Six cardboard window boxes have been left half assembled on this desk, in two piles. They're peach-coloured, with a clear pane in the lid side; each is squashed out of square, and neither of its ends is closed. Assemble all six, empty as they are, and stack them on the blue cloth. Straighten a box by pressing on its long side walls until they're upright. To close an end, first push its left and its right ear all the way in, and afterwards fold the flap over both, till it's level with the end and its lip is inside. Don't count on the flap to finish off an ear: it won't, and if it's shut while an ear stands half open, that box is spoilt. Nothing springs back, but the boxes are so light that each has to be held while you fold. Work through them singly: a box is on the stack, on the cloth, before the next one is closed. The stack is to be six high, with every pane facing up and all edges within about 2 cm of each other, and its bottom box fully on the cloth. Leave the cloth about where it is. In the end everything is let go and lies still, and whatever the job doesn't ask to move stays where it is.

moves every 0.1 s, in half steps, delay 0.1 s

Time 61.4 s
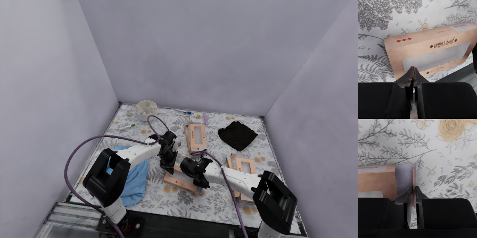C549 R541698310529591530593480469005 L499693324536593497588464470000

R502506498 L486518508502500508500
R502506498 L486518508502500508500
R502508498 L486518508502500510500
R502506498 L486518508502500508500
R502508498 L486518508502500508500
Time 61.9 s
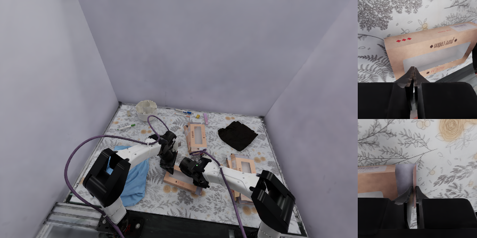C549 R541698310530590530593479469005 L499693324536593497588464470000

R502506498 L486518508502500508500
R502506498 L486518508502500508500
R502506498 L486518508502500510500
R502506498 L486518508502500510500
R502506496 L486518508502500510500
R504506496 L486518508502500508500
R504506496 L486518508502500508500
R506498494496500494497 L484518504502500508500
R508488494496502490497 L484518498502500510500
R504482496494502488497 L484518498502500510500
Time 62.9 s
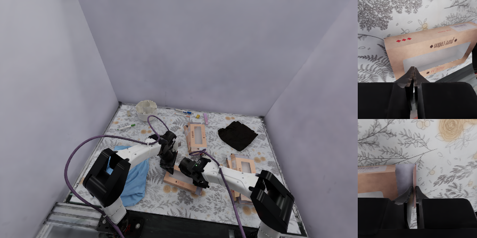C549 R541698310532590530592477469005 L499693324536593497588464470000

R500474496494502488497 L484518498502500510500
R494470498496502488497 L482518500502500508500
R488466500496502490497 L482518500502500510500
R482464504498500494497 L482518500502500510500
R476466507 L482518500502500510500
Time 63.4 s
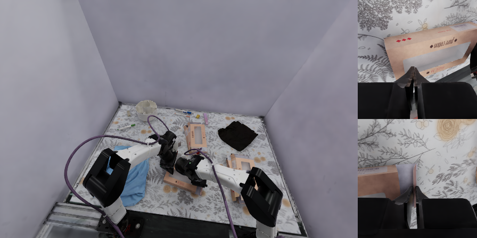C549 R541697311542587526589466470005 L499693324536593497588464470000

R466472509502500510514 L482518500502500510500
R456478511507500520506 L482518500502500510500
R458474505505500530505 L482518500502500508500
R462470497501500536500 L482518500502500508500
R456452501505498552500 L482518500502500510500
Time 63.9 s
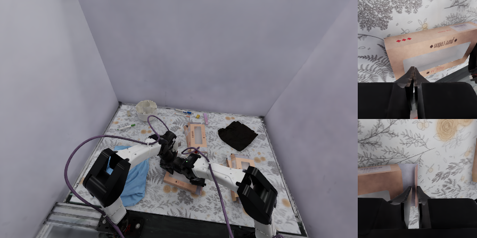C549 R540696311541587526590467470009 L499693324537593497588464470000

R448434509510496566500 L482518500502500510500
R472426507520498571491 L482518500502500510500
R500428504528502569491 L482518500502500510500
R510444502521502551500 L482518500502500510500
R496458508515498536500 L482518500502500510500
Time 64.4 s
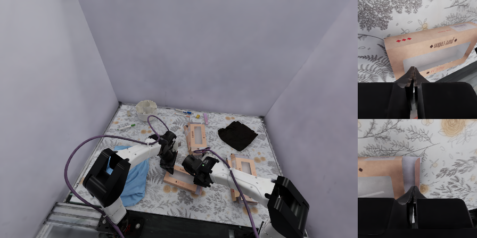C549 R541690309516593534594496466000 L499693324537593497588464470000

R474470517509496524500 L482518500502500510500
R480484509504494516500 L482518500502500510500
R490484502500494512500 L482518500502500510500
R494484500500494510500 L482518500502500510500
R496484500500496508500 L482518500502500510500
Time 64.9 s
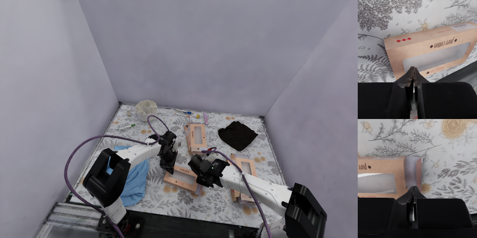C549 R538688311509592537594504467000 L499693324537593497588464470000

R498484500502498506500 L482518500502500510500
R498484500 L482518500502500508500
R500490500 L482518500502500510500
L482518500502500510500
L482518500502500510500
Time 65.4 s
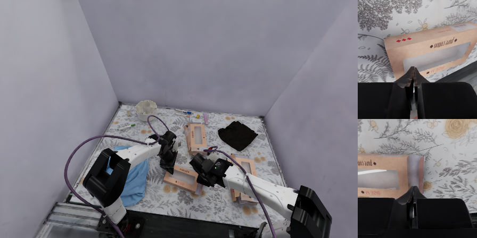C549 R538686311505592538595508468000 L499693324537593497588464470000

L482518500502500510500
L482518500502500510500
L482518500502500510500
L482518500502500510500
L482518500502500510500
R506498498507496524500 L482518500502500510500
R512494496513492550500 L482518500502500510500
R522500493520494565500 L482518500502500510500
R508494508530494575500 L482518500502500510500
R492514516530496565500 L482518500502500510500
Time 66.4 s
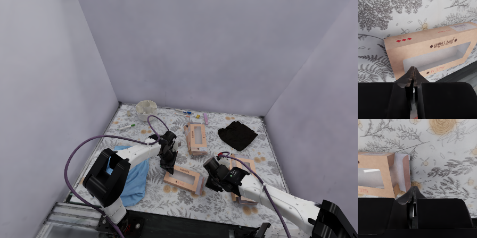C549 R547689307487590543590528467000 L499693324537593497588464470000

R492536516525496551500 L482518500502500510500
R476540519519496534500 L482518500502500510500
R467532521515496520500 L482518500502500510500
R457512529514496514500 L482518500502500510500
R461508527510498510500 L482518500502500510500
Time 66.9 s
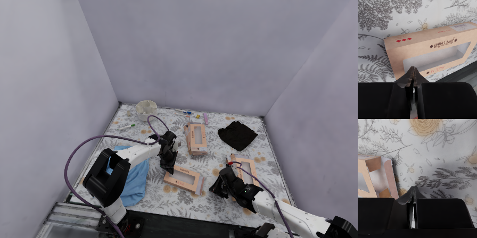C549 R549699307474584548583545468000 L499693324537593497588464470000

R466500519508496510500 L482518500502500510500
R472496511504494510500 L482518500502500510500
R478498505502494508500 L482518500502500510500
R480498503502496508500 L482518500502500510500
R484498502502496506500 L482518500502500510500
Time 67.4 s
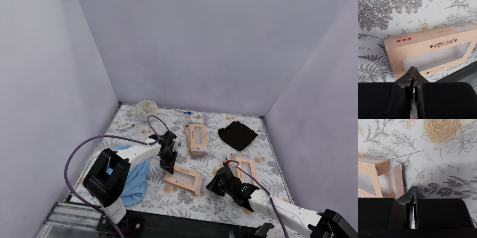C549 R546699309471581550582548470000 L499693324537593497588464470000

R484500502502496504500 L482518500502500510500
R484498502 L482518500502500510500
R484498502502496504500 L482518500502500510500
R486498502 L482518500502500510500
R488498502 L482518500502500510500
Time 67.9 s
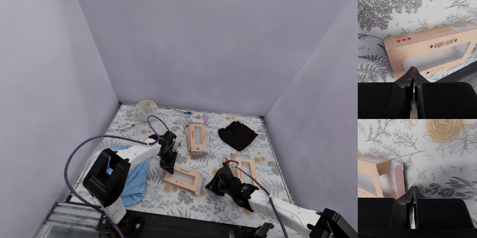C549 R545699309469581551582549471000 L499693324537593497588464470000

R492498502 L482518500502500510500
R496498502 L482518500502500510500
R498496502 L482518500502500510500
L482518500502500510500
L482518500502500510500
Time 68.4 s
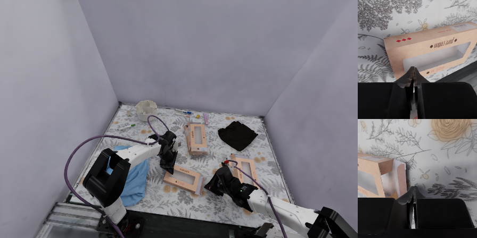C549 R545699309468580550582550472000 L499693324537593497588464470000

R502476504500504498500 L482518500502500510500
R502454508502506494500 L482518500502500510500
R496434510502506498524 L482518500502500510500
R490420512506506504524 L482518500502500510500
R490436512504508504540 L482518500502500510500
R492454510502510500530 L482518500502500510500
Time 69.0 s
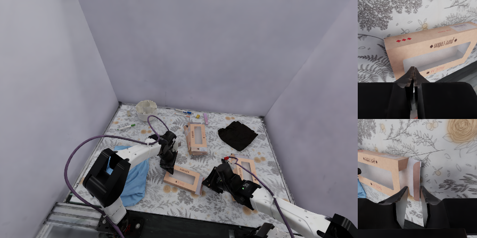C549 R542689311466578552581553474029 L499693324537593497588464470000

R486472512500510498540 L482518500502500510500
R480482517500510496540 L482518500502500510500
R473490525502508498528 L482518500502500510500
R469494531506508500512 L482518500502500510500
R484516518504508498500 L482518500502500510500
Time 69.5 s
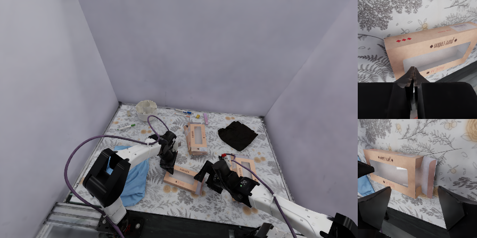C549 R536687312466579551581552474084 L499693324537593497588464470000

R498536508502508498500 L482518500502500510500
R504536506502508498500 L482518500502500510500
R510540504500508496500 L482518500502500510500
R504528502498506498500 L482518500502500510500
R496516500498502500500 L482518500502500510500
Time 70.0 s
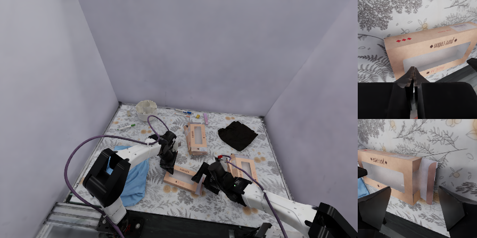C549 R535693312467579551581551473084 L499693324537593497588464470000

R498510500 L482518500502500510500
R500508498 L482518500502500510500
R502504500 L482518500502500510500
R504504500 L482518500502500510500
R504504498 L482518500502500510500
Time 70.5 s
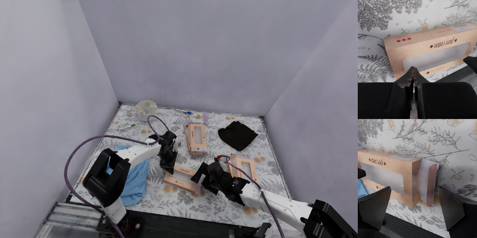C549 R534693312466579551581552473084 L499693324537593497588464470000

R504504498 L482518500502500510500
R504504498 L482518500502500510500
R504504498 L482518500502500510500
R504504498 L482518500502500510500
R504504498 L482518500502500510500
L482518500502500510500
L482518500502500510500
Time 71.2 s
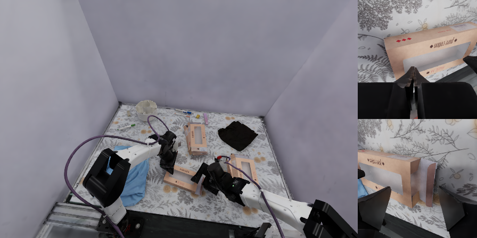C549 R534694312467580550581551472084 L499693324537593497588464470000

L482518500502500510500
L482518500502500510500
R490488516506502502500 L482518500502500510500
R481476531510506502500 L482518500502500510500
R477478531510506502500 L482518500502500510500
R477478527508504500500 L482518500502500510500
R483480520504504498500 L482518500502500510500
R488480514502502496500 L482518500502500510500
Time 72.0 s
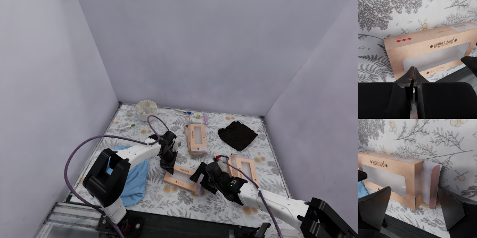C549 R533694313468579552581551472084 L499693324537593497588464470000

R484474514 L482518500502500510500
R482470514 L482518500502500510500
R478468517 L482518500502500510500
R476468519 L482518500502500510500
R471468521 L482518500502500510500
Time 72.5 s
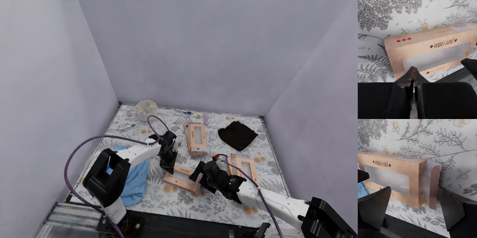C549 R531692313469580551582549471084 L499693324537593497588464470000

R469468521504504502500 L482518500502500510500
R467474521 L482518500502500510500
R466480519 L482518500502500510500
R466484519 L482518500502500510500
R464486519502502500500 L482518500502500510500
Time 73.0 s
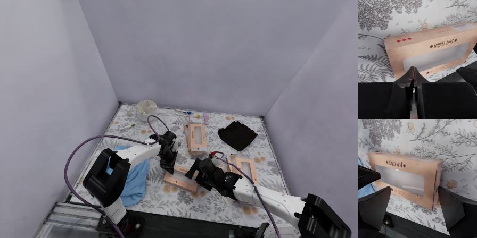C549 R526689315470580552582550471084 L499693324537593497588464470000

R472488515502498502500 L482518500502500510500
R474488511502496506500 L482518500502500510500
R504492496500494508480 L480518497500500510500
R533496479498492510480 L478518493498500512500
R553492473498492510463 L492494518508498508500
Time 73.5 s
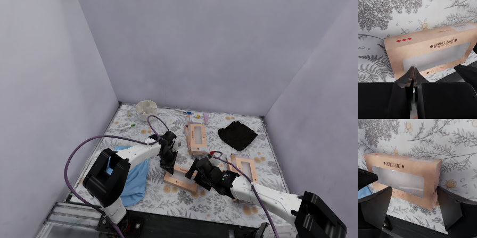C549 R528691314472582550583547470066 L499693324537593497588464470000

R559480470500492508477 L507468544518496506500
R552472485504494504462 L464468557546490511500
R548480485502494500476 L420468570574482516500
R538494491502496498463 L393466555584478512500
R528502499504498498478 L383458547588474508500
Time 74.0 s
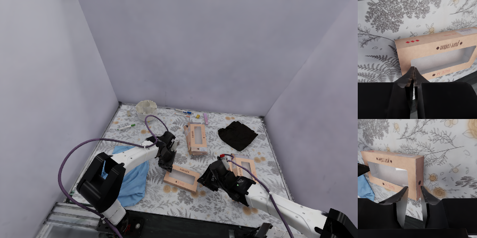C549 R538688311469580552581551470007 L488691326530593521592478467000

R516526502508500498488 L427482550564480504500
R510546504512504500500 L469512547542486505500
R496548502510500500500 L505526544524490503500
R480540507506498502500 L517532534516490502500
R472514513506496504500 L531522521512496498500
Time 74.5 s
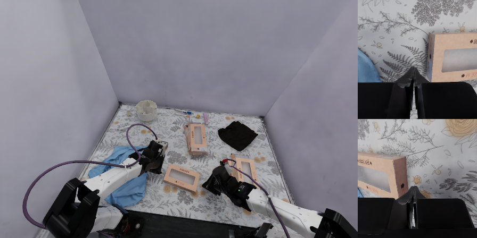C549 R539697309470580552582550471000 L482695327526589538594486468000

R480498515506498504500 L540516515508502494500
R490490512506500504500 L532506517508500494500
R494492508 L518500518508498494500
R496494508 L509492520508494494500
R496494506 L507490520508494496500
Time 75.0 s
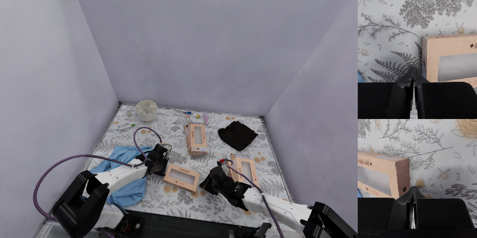C549 R538697310468579553581552472000 L486698327528589537593485466000

R498496504 L506488518508494496500
R498496504 L506490518508496496500
R500498504 L504490516508496496500
R500498504 L502492514506496498500
R500498504 L500494508
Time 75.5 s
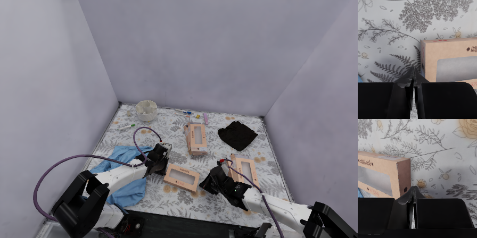C549 R538697310468578553581552472000 L487697329529587540593484467000

L500496504
L498496502
L498496502
L498496502
L500496502
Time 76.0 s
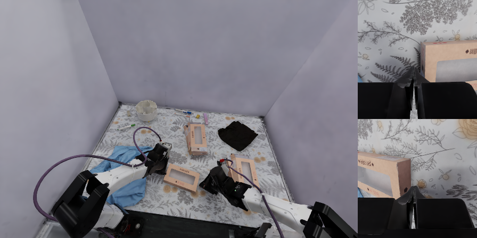C549 R538697311468578554581552472000 L487697329529587540593484468000

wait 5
R486492512502500502500 L514494498500500498500
R473484523504500504500 L526490495502498494500
R463476525506500508500 L536486495500500490500
R459472523508498512500 L542482499500502486500
R460470513506498516500 L538480503500504484500
R450462513509496520500 L544478501499506480500
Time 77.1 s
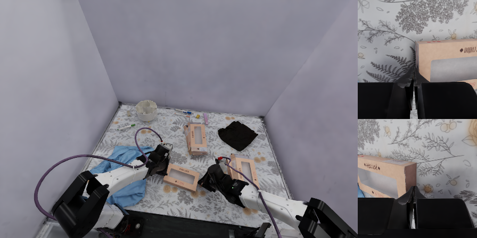C549 R536696313469577555581552473000 L489697328529587541593484468000

R446456513509494522500 L548478499497506480500
R442452514509494526500 L552476497497508478500
R444444511507492526500 L550464495497508478500
R446436509507492526500 L548452495495506480500
R446420507507488526500 L546436493495506478500
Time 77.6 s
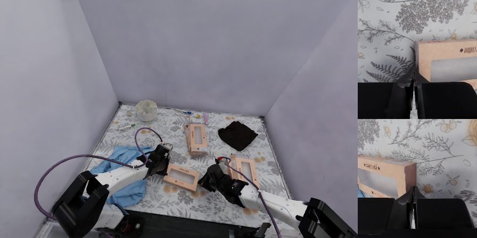C549 R536696313470578555581551472000 L489695328529587541594484469000

R448408503507486526500 L546426491497506478500
R448388505507486528500 L544422485495508480500
R446376509509486530500 L540420481495510480500
R428384516509490528500 L521422477493514480500
R410394518509492526500 L503428474491518476500
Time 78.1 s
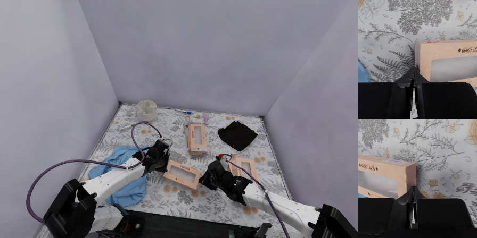C549 R535687314470579554582551472000 L488684329529585543594484469000

R376406517509490528500 L471454465487518478500
R358424514507490526500 L451478455483520480500
R342442510503490524500 L439492454483522480500
R334448508503490524500 L433504450481524478500
R326450511503490524500 L427510448481522476500
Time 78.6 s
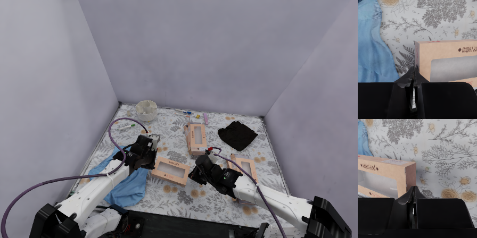C549 R516680316466578553583552478000 L469678329526585546595485474000

R322452511503490526500 L427510450483522474500
R320452511503490526500 L425504460487520472500
R320452509503490524500 L427498470489518470500
R324452507503490524500 L433498472489516468500
R328452503501490524500 L439494478491514466500
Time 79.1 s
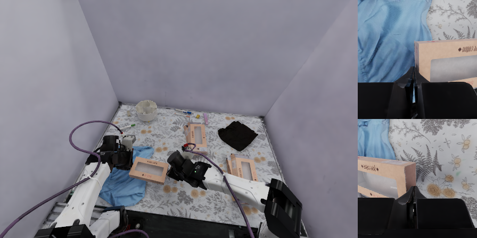C549 R489680319463578551584552482000 L440678327522586546597485482000

R338454498501490524500 L451494481493512466500
R346456492501490524500 L459496481495512464500
R360460488499490522500 L474500483495510464500
R370462485499490522500 L482502484495510464500
R384468485499490520500 L488508492497508468500
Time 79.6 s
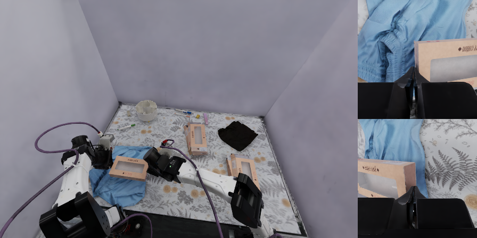C549 R465679323460577550584553486000 L416678327519586547598486488000

R392472485501490522500 L488510500501506470500
R419498478498490518500 L512534496499506470500
R441522474496488516500 L530554491499506470500
R465528473496492512500 L538556491497506476500
R477530479496496510500 L534554487493504480500
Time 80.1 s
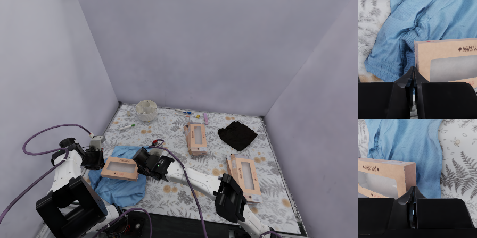C549 R459684323459577549584552488000 L410683327518586547598486488000

R475516481498496510500 L534538491493504480500
R472504483498496512500 L532526491493502480500
R474498483498496512500 L534522491493502480500
R475500481498496510500 L536520487493504480500
R475500481496496510500 L538520485493504480500
